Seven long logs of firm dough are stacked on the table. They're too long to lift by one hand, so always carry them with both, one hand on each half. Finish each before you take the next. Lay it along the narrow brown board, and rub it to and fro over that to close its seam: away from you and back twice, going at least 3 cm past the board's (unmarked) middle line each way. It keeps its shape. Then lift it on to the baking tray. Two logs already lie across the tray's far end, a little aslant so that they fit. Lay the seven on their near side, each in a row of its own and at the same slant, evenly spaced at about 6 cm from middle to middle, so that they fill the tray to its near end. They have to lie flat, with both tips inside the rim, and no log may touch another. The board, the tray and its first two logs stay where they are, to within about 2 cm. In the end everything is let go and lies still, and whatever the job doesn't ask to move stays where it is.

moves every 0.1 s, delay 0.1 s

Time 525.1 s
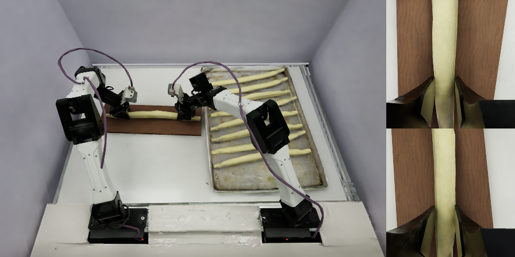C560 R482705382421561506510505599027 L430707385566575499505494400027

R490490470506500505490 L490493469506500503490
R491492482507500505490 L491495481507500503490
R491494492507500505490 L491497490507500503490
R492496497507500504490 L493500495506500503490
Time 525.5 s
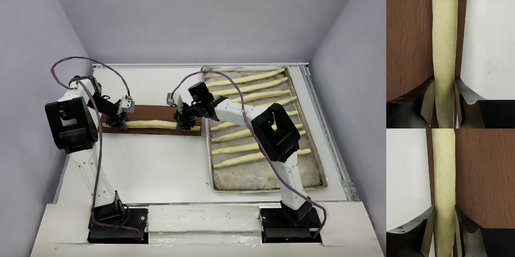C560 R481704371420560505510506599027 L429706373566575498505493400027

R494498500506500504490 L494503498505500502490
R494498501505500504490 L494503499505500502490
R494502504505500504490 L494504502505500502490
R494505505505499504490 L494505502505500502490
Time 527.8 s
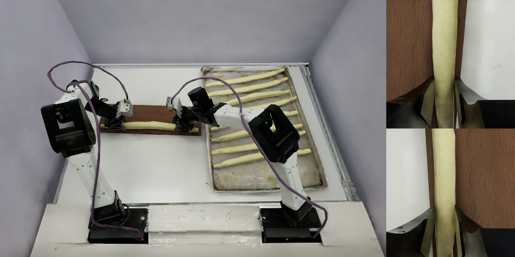C560 R479706370418557509510500599027 L427707373565576503505500400027

L501502498
L501502498
L501502498
L501502498
L501502498
L500502498
L500502498
R501506498 L500505497
R502512498 L502509497
R502512499 L501507499
R501510500 L502504500
R501509509 L502499510
R502509519 L502497519
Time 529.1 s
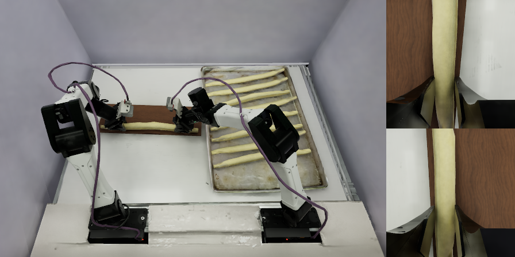C560 R479707370418556508510500600027 L427708372564577503506500400027

R501509532501499499490 L503496534
R503509545503500498490 L504497547502500499490
R506509547504500497490 L507498549502500498490
R508510532503500496490 L509499533501500497490
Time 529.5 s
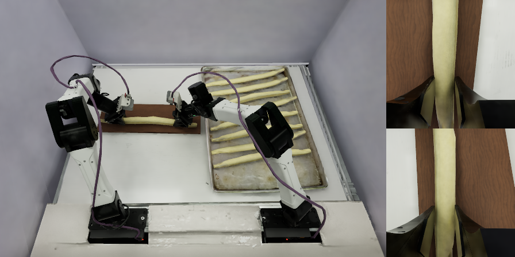C560 R477707379416554507509502600027 L425707381562578503506500400027

R509509528503500495490 L510499528501500497490
R509508524502500494490 L510499523500500496490
R509507526503500494490 L510498525500500496490
R510507522502500494490 L512499522499500496490
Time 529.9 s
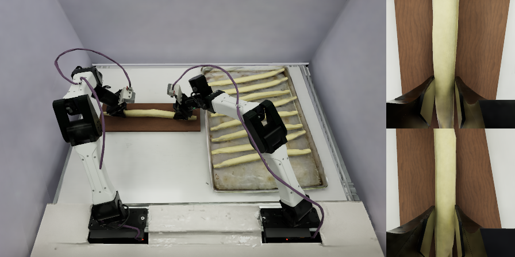C560 R477706388415553508509500600027 L425707390561579505506502400027

R511506516501500494490 L512500516498500496490
R510504513501500495490 L511500512498500496490
R509504508501500495490 L510500507498500496490
R508507505501500495490 L509504504498500496490
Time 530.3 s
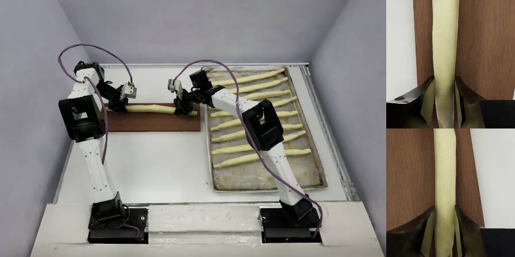C560 R478706393416553508510500600027 L426707396561579505505503400027

R507509503501500495490 L509506502499500496490
R507505504502500496490 L508504503499500496490
R507501503502500496490 L508501503499500496490
R507500503502500496490 L508501503499500496490
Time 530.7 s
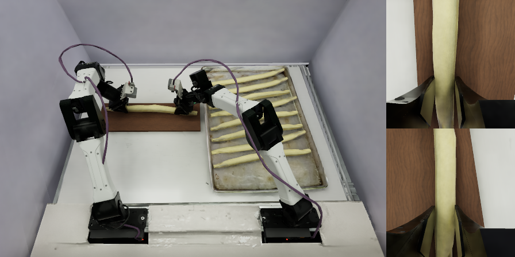C560 R478707393416554508510500600027 L426708396562579505505502400027

R507501503502500496490 L508500503500500496490
R507501503502500496490 L508501503500500496490
R507501504502500496490 L508501503500500496490
R507501503502500496490 L508501503500500496490
R507501504502500496490 L508501503500500496490
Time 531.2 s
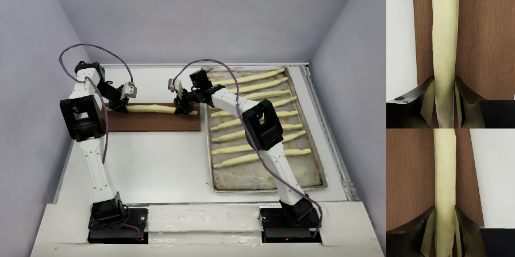C560 R478706393416554508510501600027 L426708396562579504505502400027

R506501504503500496490 L507501503500500497490
R505502503503500497490 L506500503
R504503503503500497490 L505500503
R503503502502500498490 L504500502
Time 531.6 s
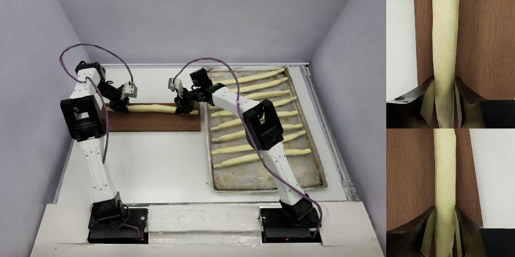C560 R479706393417555508509501600027 L427708396563578504505501400027

R503503502502500498490 L504500502
R502503502 L503500501
R502503502 L503500501
R502503502 L503500501
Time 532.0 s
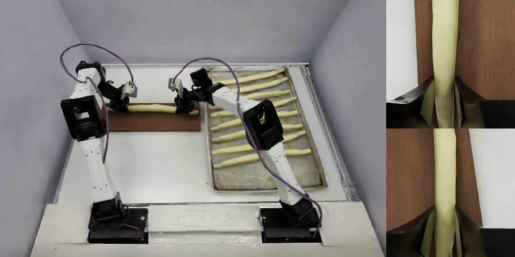C560 R479706393417556508510500600027 L427708396563578504505501400027

R502503501 L502500501
R501503501 L502500501
R501503501 L502500500
R501503500
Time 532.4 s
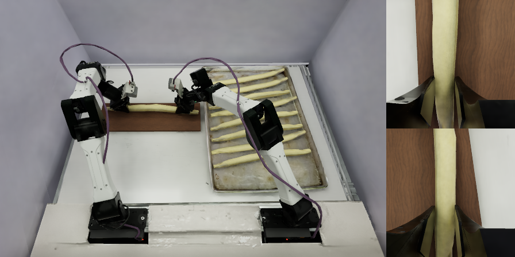C560 R480706394418556508509499600027 L428708396563577504505502400027

R501502500
R500502500
hold
hold
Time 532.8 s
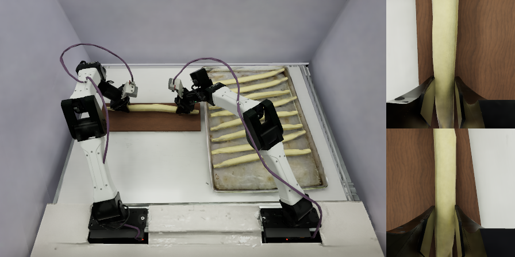C560 R480706394418557509509498600027 L428708397564577505505502400027

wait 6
R498500500 L498497500
R497499502 L497493501499499499490
R497499507499498500490 L497493503499497499490
R497500511499497501490 L497494505499496499490
R497500512500497501490 L497495506500496500490
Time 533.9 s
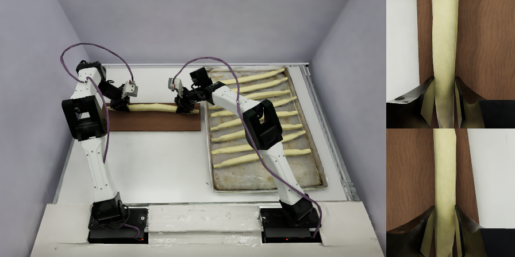C560 R480706395418557508508498600027 L428708397564577505506501400027

R497501509 L497496505500497500490
R497502506 L498499504
R497503504 L497502503
R497504503 L498505503
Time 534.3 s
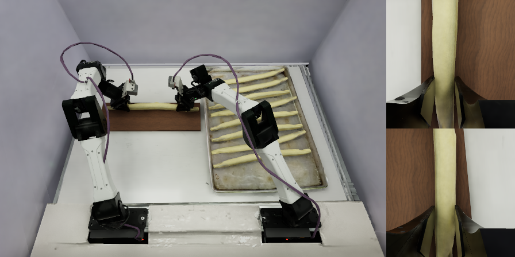C560 R480707397418557505506499600027 L428708398564577506508501400027

R497501503 L498504503
R497498503 L498502502
R497495503 L498501502
R497495503 L498501502
R497496503 L498501502
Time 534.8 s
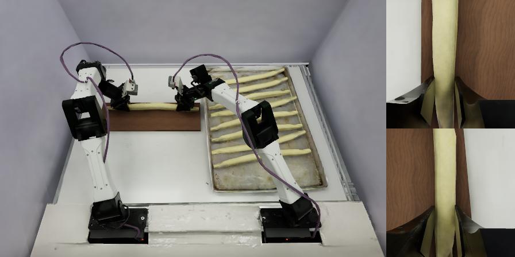C560 R480707397418557505506499600027 L428708398564577506509500400027

R497496503 L498501502
R497496503 L498501502
R497496503 L498501502
R497496503 L498501502
R497496503 L498501502
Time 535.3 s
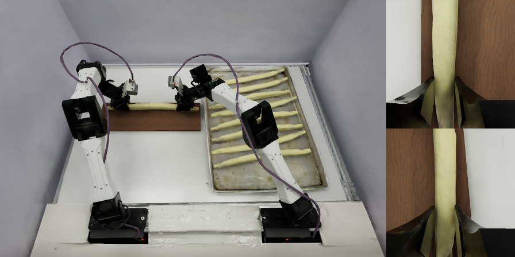C560 R480707397418557505505499600027 L428708398564577506509500400027

R497496502 L498501502
R497496502 L498501502
R497496502 L498501502
R498496503 L498501502
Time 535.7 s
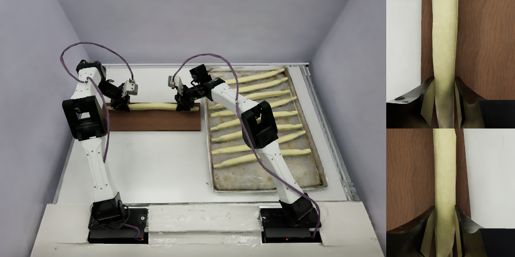C560 R480707397418558505505499600027 L428708398564577506509500400027

R498496503 L498501502
R498496503 L498501502
R498496503 L498501502
R499486502 L499499501
R500477501 L500496501
R500479492501500501490 L500495491
R499481483 L500494482
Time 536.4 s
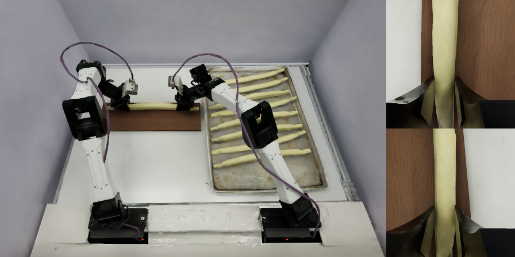C560 R480707398418558505506499600027 L428708398564577506509500400027

R500483469499499501490 L500495466499499500490
R502482457 L499495454
R502483446494499500490 L499496442494499501490
R500485441492499501490 L499496437492499501490
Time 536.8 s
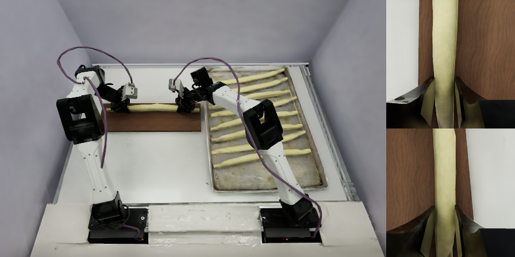C560 R481706394418557508505493600027 L429708394565575511510506401027

R498487444492499501490 L497496438492499502490
R497488448492498502490 L496496442491499503490
R496490456493499502490 L496496450491499503490
R497492461493499502490 L496496456491499503490
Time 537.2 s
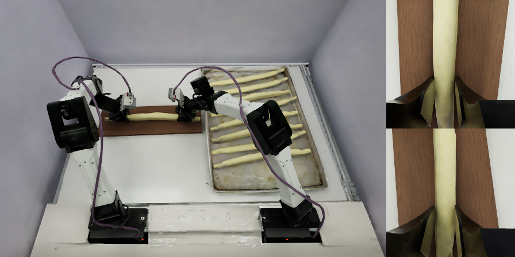C560 R481707382419558507505494600027 L429708383566574512510506401027

R497493468493499502490 L496497462491499503490
R497495471493499501490 L496498466491499503490
R497500473492499501490 L496501468490499503490
R497503474491499500490 L496503469490499503490
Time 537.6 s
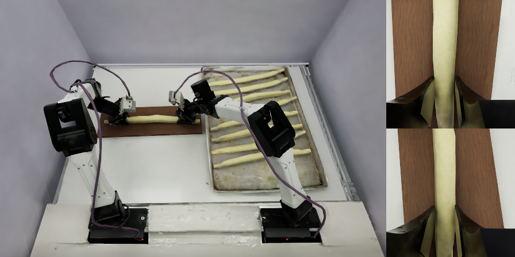C560 R481707380418556508505493600027 L429708380566574513511508401027

R497506474491499500490 L497505469489499503490
R497509474491498500490 L497507469489499503490
R497509474491498500490 L497507469489500503490
R497504474491498499490 L496503469488500503490
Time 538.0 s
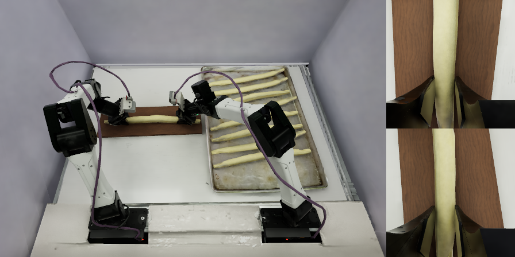C560 R481707380417556509505492600027 L429708380566574514511509401027

R497500475490498499490 L497501470488500503490
R497501475490498499490 L496501470488500503490
R497501475490498499490 L497501470488500503490
R497500475491498499490 L496501470488500503490
R497501475490498499490 L496501470488500503490
R497501475491498499490 L497501470488500503490
R497501475491498499490 L497501470488500503490
R497501475491498499490 L497501470488500503490
R498501476491498499490 L497501470488500503490
R498501478491498499490 L497501472489500503490
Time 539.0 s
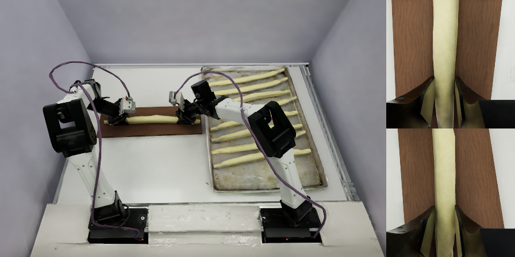C560 R481707379418556508506493600027 L429708379566574513511508401027

R500501484494498500490 L499501479491500502490
R501501492496498500490 L501501487494500502490
R502500497 L502501493496500501490
R502500499 L502500495
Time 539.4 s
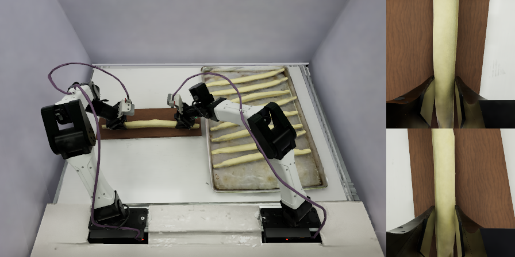C560 R480707374418557505505500600027 L428708374565576509512501401027

R502500500 L501500496
R502500500 L500500496
R502500500 L500500497
R502500502
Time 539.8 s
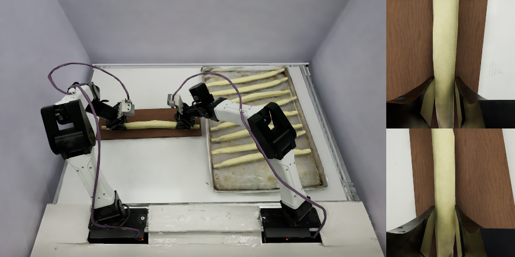C560 R480707373418557503505502600027 L428708373564576507512499401027

R502500503
R502500504
R502500504
R501500504
R501500504
R501500504 L500500502
R501500504 L500500502
R501500503 L500500502
R501492503503499500490 L500494500
R502486502503498500490 L500488498502499501490
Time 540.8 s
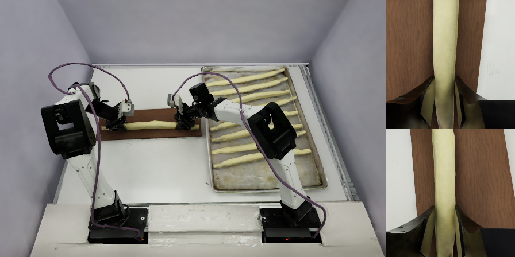C560 R480707373418557502505503600027 L428708372564576506512498401027

R501486497503498500490 L500489494
R501488494504499500490 L500489492503500500490
R500489494507500501490 L499490493506501500490
R500490493508501501490 L498491494507502500490
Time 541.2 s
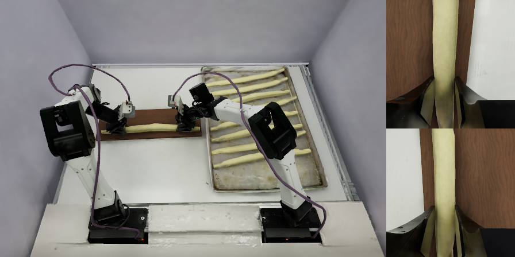C560 R481707369418557497502508600027 L429708367564577504515492401027

R499490497509502501490 L498491499508502500490
R496493502510503502490 L496493506509502501490
R495495507510503502490 L495496511510502501490
R495497509510503502490 L495498513511502501490
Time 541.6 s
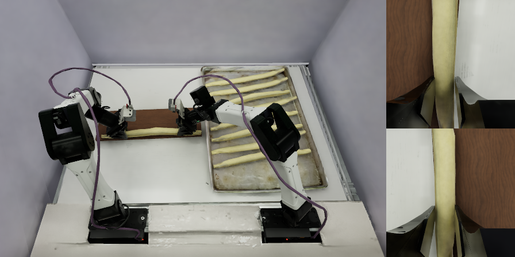C560 R482707365419558495500509600027 L430708362564577502515490402027

R495500509509503502490 L495500513510502501490
R495503509509503501490 L495503513510502500490
R495505509509503501490 L495504514509503500490
R495503511508504501490 L495504515509503500490
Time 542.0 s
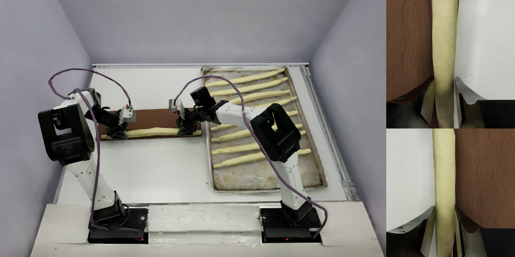C560 R482707365418557495500508600027 L430708362564577503515491401027

R495501512508504501490 L495503517509503500490
R495501512508504501490 L495503517509503500490
R495501512508504501490 L495503517509503500490
R495501512508504501490 L495503517509503500490
R495501512508504501490 L495503516509502500490
R495501512508504501490 L495503516509502500490
R495501512508503501490 L495502516509502500490
R495501512507503501490 L496502514508502500490
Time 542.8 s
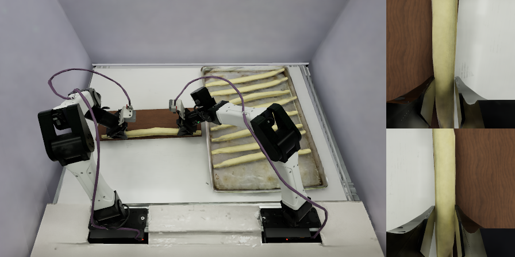C560 R482707365418557496500507600027 L430708362564577503514492401027

R495501511507503501490 L496502514507502501490
R495501511507503500490 L496502514507502501490
R495501511506503500490 L496502514507502502490
R495501511506503500490 L496502514506501502490
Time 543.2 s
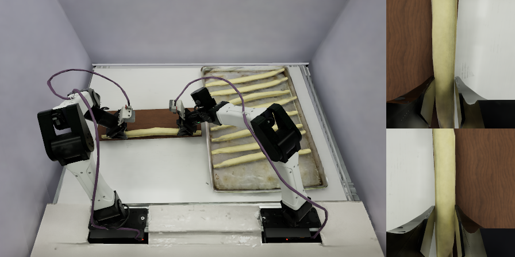C560 R482707365418556496500506600027 L430708362566575503514492401027

R495501511506503500490 L496502513506501502490
R495501511506503500490 L496502514506501502490
R495501512506503500490 L496502514506501502490
R495501511506503500490 L496502514506501503490
R495501511506503500490 L496502513506501503490
R495501511506503500490 L496502514506501503490
R495501512506503500490 L496502514506501503490
R495501512506503500490 L496502514506501503490
R495501512506503500490 L496502514506501503490
R496501512506503500490 L496502515506501503490
R496501513506503500490 L497502515506501503490
R496501513506503500490 L497502516506501503490
R496501514506503500490 L497502516506501503490
R497501514506503500490 L497502516506501503490
R497501514506503500490 L498502517506501503490
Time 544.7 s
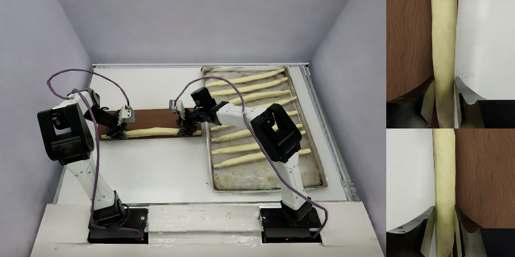C560 R482707365418556496500506600027 L430708362566575503513492401027

R497501515506503500490 L498502517506501503490
R497501515506503500490 L498502517506501503490
R498501515506503500490 L499502517506501503490
R498501516506503500490 L499502518506500503490
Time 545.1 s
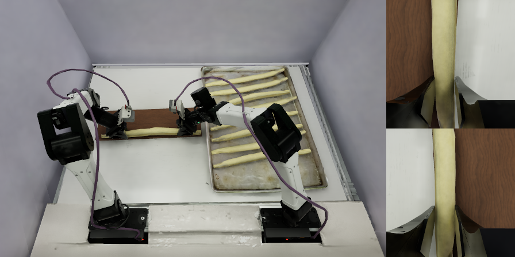C560 R482707365418556497500506600027 L430708363566575503513492401027

R498501516506503500490 L499502518506500503490
R498501516506503500490 L499502518506500503490
R499501517506503500490 L499502519506500503490
R499501517506503500490 L499502519506500503490
R499501517505502500490 L499502519506500503490
R500501518505502500490 L499502519506500503490
R500501518505502500490 L500502519506500503490
R500501517505502500490 L500502519506500503490
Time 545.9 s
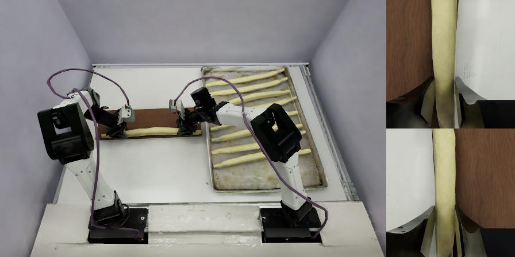C560 R482707366418557497500505600027 L430708363566575503513493401027

R500501517505502500490 L500502518506499503490
R500501517505502500490 L500502518506499503490
R500501517505502500490 L500502518506499503490
R500501516505502500490 L500502518506500503490
R499501513504502501490 L500502517505500503490
R499501511504502501490 L500502516505500503490
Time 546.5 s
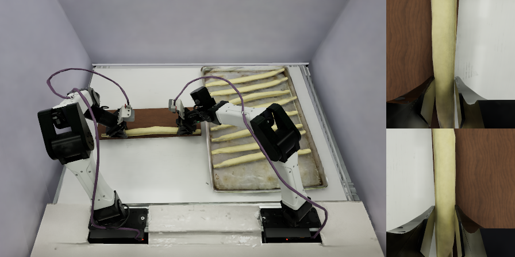C560 R482707366418557498500504600027 L430708364566575504513494401027

R499501511504502501490 L501502516505500503490
R499501510503502501490 L501502515505500503490
R499501510503501501490 L501502515505500503490
R499501510503501501490 L501502515504500502490
R499501509503501500490 L501502514504499502490
R499501508 L501502513504500502490
R500501505 L502502510503499502490
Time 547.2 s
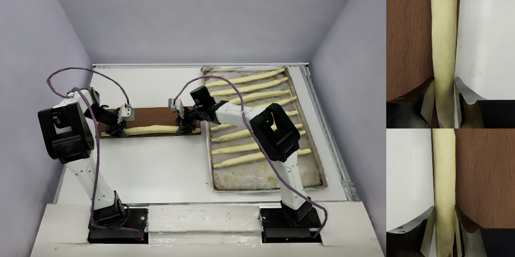C560 R481707368417556499500502600027 L429708366565576505513495401027

R501501504 L502502509503499502490
R501501504 L502502508
R501501504 L502502508
R501501503 L502502508
R501501503 L502502508
R501501503 L502502508
R501501503 L502502508
R501501503 L502502508
R501501503 L502502508
R501501503 L502502508
R502501504 L504502509
R503501505 L505502509
R505501505 L506502510
R506501506 L508502511
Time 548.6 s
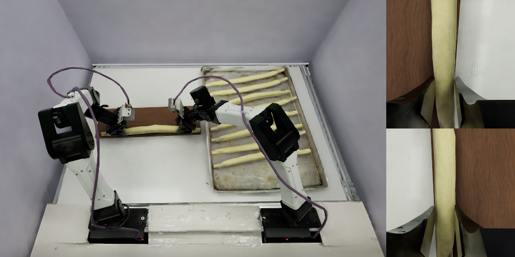C560 R481707368417556499500502600027 L429708366565576505513496401027

R507501507 L509502512
R508501507 L510502512
R510501508 L511502513503500500490
R511501508 L513502513504500499490
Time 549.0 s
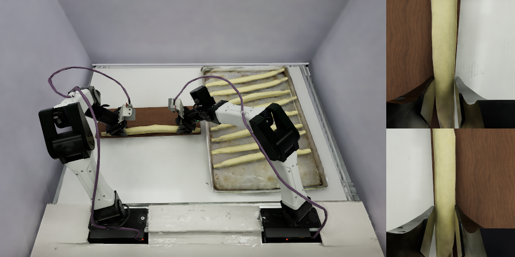C560 R481707368417556499500502600027 L429708366563577505513495401027

R512501509 L514502514504500499490
R513501508 L515502514504500498490
R512501507 L514502512503500498490
R512501505 L514502510503500497490
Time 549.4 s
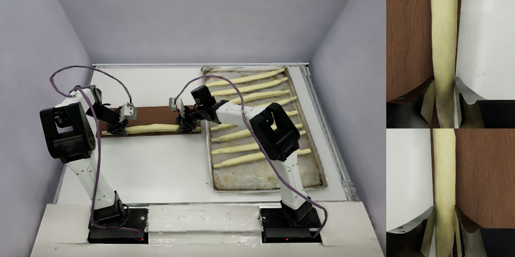C560 R481707370417556500500500600027 L429708367562578505513496401027

R511502504 L513502509502500497490
R511502502 L513502508502500497490
R511502502 L513502507502500497490
R510502502498502499490 L512502506502500497490
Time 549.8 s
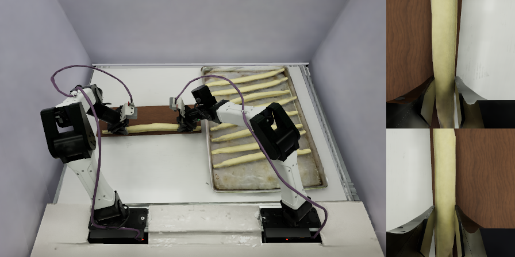C560 R482707370417556501500499600027 L430708368562578506513497401027

R510502501497501499490 L512502506502500497490
R509502500497501499490 L512502505501500497490
R508502499497501499490 L511502504501500497490
R507502498496501499490 L510502503501500497490
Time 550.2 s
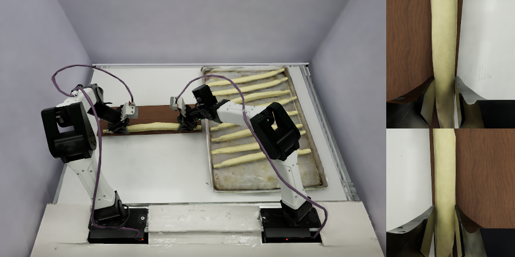C560 R482707372417555501500497600027 L430708369562578507513498401027

R506502496496501499490 L509502501500500497490
R504502494495501499490 L508503499499500497490
R504502493495501499490 L507503498499500497490
R503502492495501499490 L507502497499500497490
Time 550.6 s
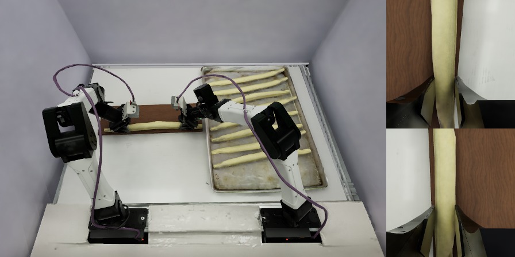C560 R483707373417555502500496600027 L431708371562578508513500401027

R503502492495501499490 L506502497499500497490
R503502492495501499490 L506502497499500497490
R503502492495501499490 L506502497499500497490
R503502493495501499490 L506502497499500497490
R503502493495501498490 L506502497499500497490
R503502493495501498490 L506502497499500497490
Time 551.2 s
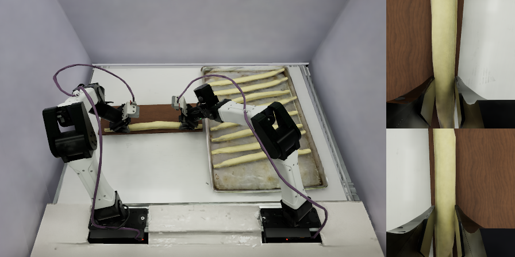C560 R483707373416555502500496600027 L431708371562578508513500401027

R503502493495501498490 L506502497499500497490
R502502494496501498490 L506502497499500497490
R502501494496501498490 L506502497499500497490
R502501494496501498490 L506502497499500497490
R502501494496501499490 L506502497499500497490
R502501494496501499490 L505502497499500497490
R502502495496501499490 L505502496499500497490
R501502495497500499490 L504502496498500497490
R500502496 L504502496498499498490
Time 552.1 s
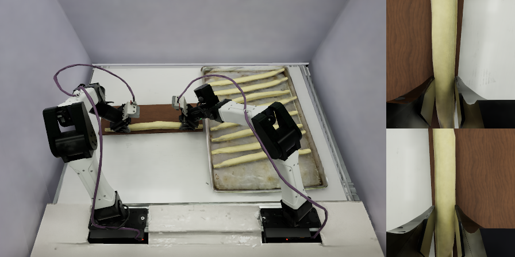C560 R484707373417555503501497600027 L432708371562578508513500401027

R500502496 L504502496498499498490
R500501496 L503502496498499498490
R500501496 L503502496498499498490
R500501497 L503502496498499498490
R500501497 L503502496498499498490
